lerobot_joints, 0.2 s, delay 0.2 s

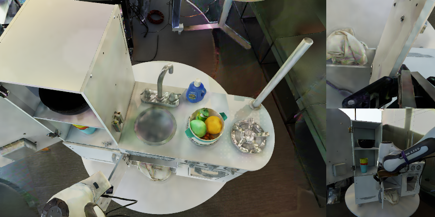R joints -1 3 26 -118 -16 135 42, 583 228 337, 32 -4 -94, 13 99 0, 0. Camera 479 -10 1210, 45 0 -89, 0 -100 0
{"j1.pos": -1.2, "j2.pos": 3.0, "j3.pos": 25.7, "j4.pos": -117.6, "j5.pos": -16.4, "j6.pos": 134.8, "j7.pos": 41.8, "grip.pos": 0}

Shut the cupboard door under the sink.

{"j1.pos": -3.7, "j2.pos": -7.3, "j3.pos": 21.2, "j4.pos": -129.6, "j5.pos": -9.9, "j6.pos": 141.3, "j7.pos": 30.4, "grip.pos": 0}
